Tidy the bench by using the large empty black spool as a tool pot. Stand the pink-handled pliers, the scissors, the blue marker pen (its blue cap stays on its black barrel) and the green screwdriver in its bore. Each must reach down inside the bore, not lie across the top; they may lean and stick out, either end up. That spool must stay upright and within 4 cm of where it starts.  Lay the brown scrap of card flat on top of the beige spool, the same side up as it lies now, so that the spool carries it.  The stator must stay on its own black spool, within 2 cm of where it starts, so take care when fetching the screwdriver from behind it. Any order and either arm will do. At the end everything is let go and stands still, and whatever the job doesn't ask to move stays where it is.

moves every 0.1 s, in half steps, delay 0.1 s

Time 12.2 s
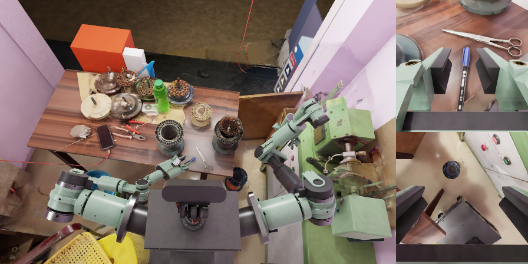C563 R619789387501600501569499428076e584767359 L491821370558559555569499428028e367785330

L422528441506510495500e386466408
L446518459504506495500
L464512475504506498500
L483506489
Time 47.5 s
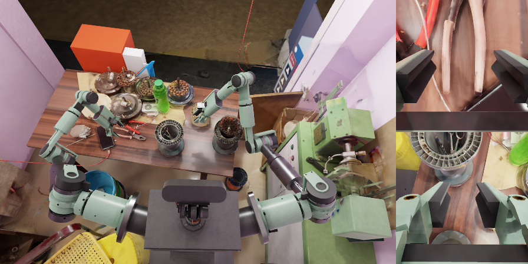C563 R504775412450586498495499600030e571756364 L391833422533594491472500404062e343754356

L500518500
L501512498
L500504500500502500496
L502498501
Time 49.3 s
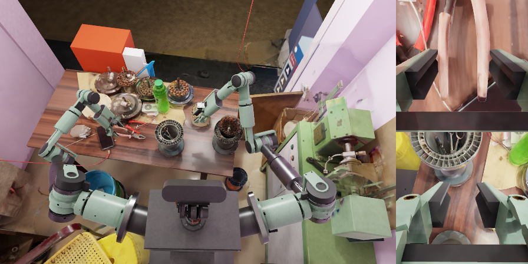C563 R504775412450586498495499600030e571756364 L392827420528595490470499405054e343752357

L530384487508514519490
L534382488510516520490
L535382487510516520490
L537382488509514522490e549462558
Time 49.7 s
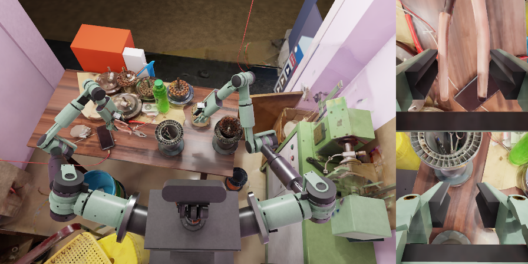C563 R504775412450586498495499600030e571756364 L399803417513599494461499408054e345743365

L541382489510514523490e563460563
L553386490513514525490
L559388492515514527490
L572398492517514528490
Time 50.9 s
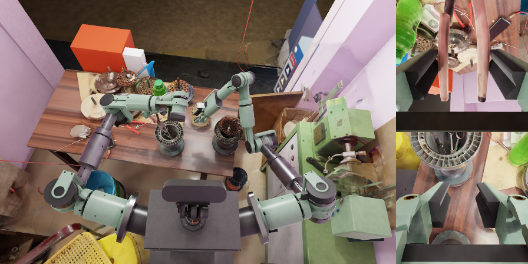C563 R504775412450586498495499600030e571756364 L450752412449578536439497421054e419708390

L542486497510504513490
L518494499505502506490e523472493
L506498499e503476500
L499496502
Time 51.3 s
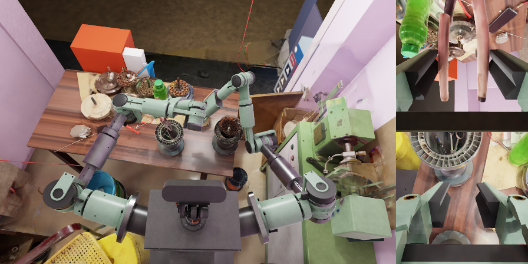C563 R504775412450586498495499600030e571756364 L458749412444571543437497422054e432703386

hold
hold
hold
hold
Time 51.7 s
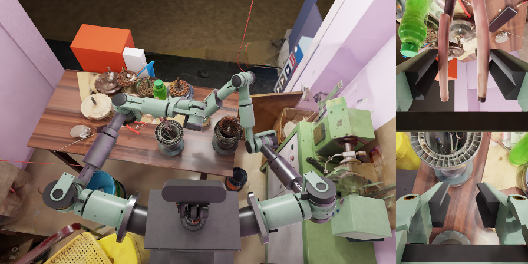C563 R504775412450586498495499600030e571756364 L458749412444571543437497422054e432702386

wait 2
L504512498
L506526495502500504490
L510548490505500506490
L514566488507500508490e527524488
L515574487506500509490e532526484
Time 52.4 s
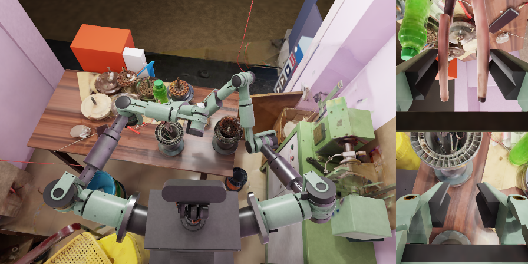C563 R504775412450586498495499600030e571756364 L460757411441568545438498422054e435706385

L517574485507500510490
L518574486507500510490
L518574486506500509490
L517574485506500509490
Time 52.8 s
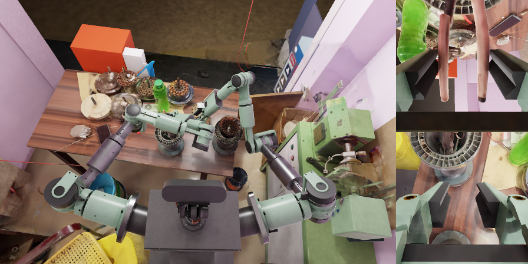C563 R504775412450586498495499600030e571756364 L463772408437561548438497422054e442715381

L518572483506500509490
L513556487505500506490
L509540492
L506528495
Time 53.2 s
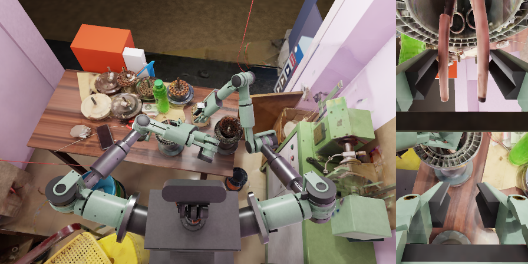C563 R504775412450586498495499600030e571756364 L466786405434555550438496422054e449724375

L506524495
L505522496
L504520495
L502512497502500501517
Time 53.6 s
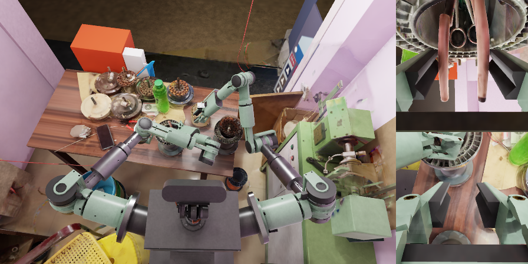C563 R504775412450586498495499600030e571756364 L468791404434555550438497422054e450726373

L501504498502500501517
L500500500500500500515
L500500500500500500507
hold
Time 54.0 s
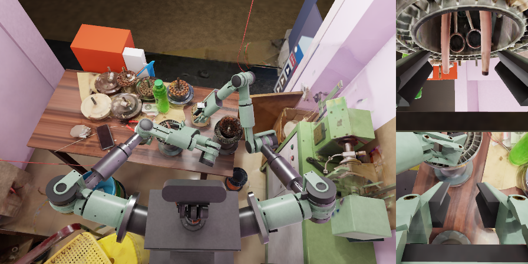C563 R504775412450586498495499600030e571756364 L468791404433554551438497422068e451727373

hold
hold
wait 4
L505490496
L510482493
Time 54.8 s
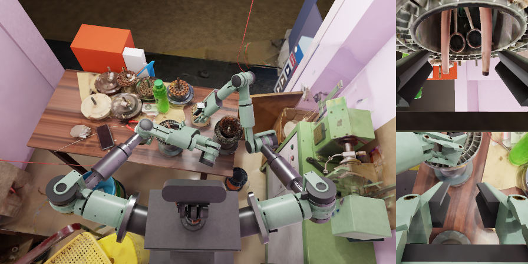C563 R504775412450586498495499600030e571756364 L468791404433554551438497422068e452727372

L522462484
L531446476
L535442474500500500506
L535442474500500500506
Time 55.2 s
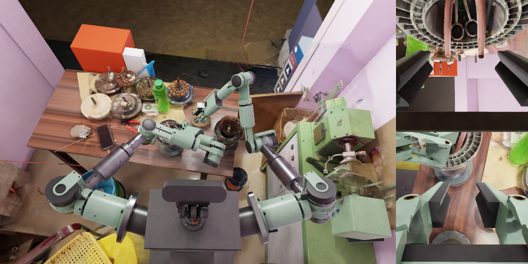C563 R504775412450586498495499600030e571756364 L473783400433554551438497421068e456723371

L526458482500502500506
L516474489
L506486495e510478497
L503496500e506484499
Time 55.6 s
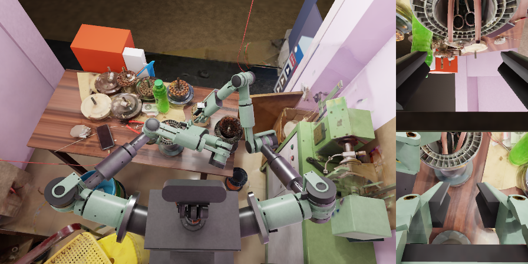C563 R504775412450586498495499600030e571756364 L478775397433554551438497422073e460718368

hold
hold
hold
hold
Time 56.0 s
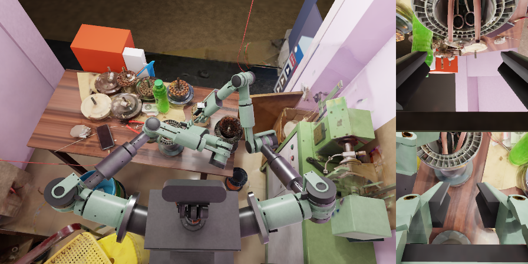C563 R504775412450586498495499600030e571756364 L478775397433554551438497422073e460717368

hold
hold
hold
hold
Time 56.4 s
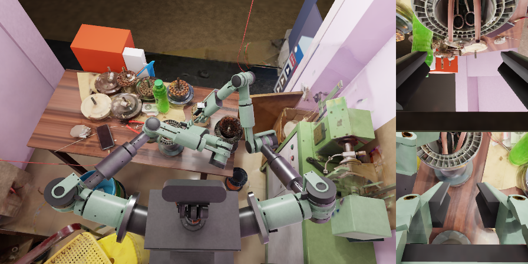C563 R504775412450586498495499600030e571756364 L478775397433554551438497422073e460717368

hold
hold
hold
hold
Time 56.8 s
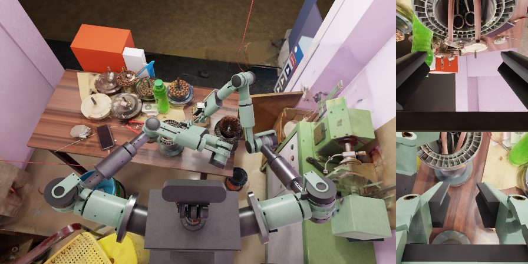C563 R504775412450586498495499600030e571756364 L478775397433554551438497422073e460717368

hold
hold
hold
hold
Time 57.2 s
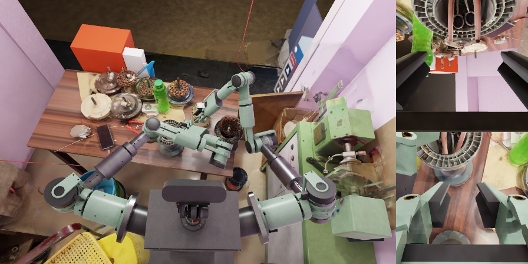C563 R504775412450586498495499600030e571756364 L478775397433554551438497422073e460717368

done
